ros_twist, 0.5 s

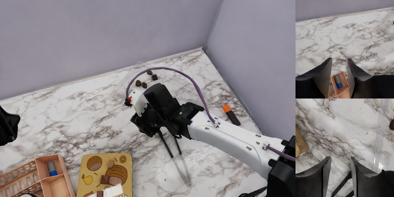R 395 -90 121, 48 47 -74, 69 -73 -1, 35. L 435 251 336, 89 -17 -42, -19 -98 1, 30. Camera 122 -9 765, 50 -18 -85, -33 -94 0

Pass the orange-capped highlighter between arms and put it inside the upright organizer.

right_twist: {linear: {x: 0.024, y: -0.115, z: -0.002}, angular: {x: -0.07, y: 0.08, z: -0.18}}
right_gripper: {position: 0.034}
left_twist: {linear: {x: 0.000, y: 0.000, z: 0.000}, angular: {x: 0.00, y: 0.00, z: 0.00}}
left_gripper: {position: 0.030}
